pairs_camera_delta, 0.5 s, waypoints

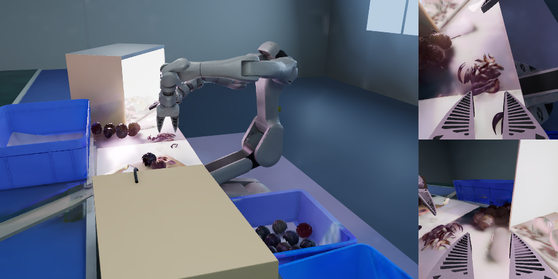R -291 -166 2096, -64 56 -53, -73 -23 65, 84. L -203 -49 1842, -9 67 74, 98 -5 17, 65. Camera 657, 0 -94 -34

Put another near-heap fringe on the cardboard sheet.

R: position x=+0 y=+0 z=+0 rotation rx=-0.1 ry=+0.0 rz=+0.0 grip=+1 | L: position x=-21 y=-41 z=+118 rotation rx=+0.1 ry=+11.6 rz=+3.7 grip=+1
